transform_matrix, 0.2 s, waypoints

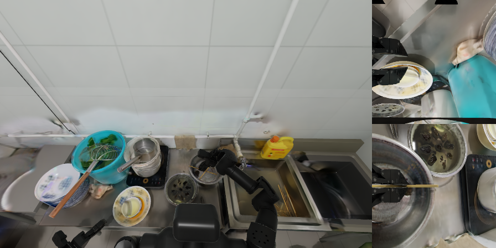R 504 -66 99, 1 42 -91, 100 -6 -1, 5. L 128 510 125, 68 -23 -70, 50 -54 67, 25. Camera -42 22 1163, 68 3 -73, 4 -100 0
right matrix: 0.064 0.998 0.015 0.504 0.904 -0.065 0.423 -0.066 0.423 -0.014 -0.906 0.099; gripper: 0.005
left matrix: 0.530 0.505 0.681 0.128 0.809 -0.542 -0.229 0.510 0.254 0.672 -0.695 0.125; gripper: 0.025

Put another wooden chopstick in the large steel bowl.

right matrix: 0.061 0.998 0.024 0.505 0.903 -0.065 0.424 -0.067 0.424 -0.004 -0.905 0.100; gripper: 0.018
left matrix: 0.531 0.505 0.680 0.128 0.809 -0.542 -0.229 0.510 0.253 0.672 -0.696 0.125
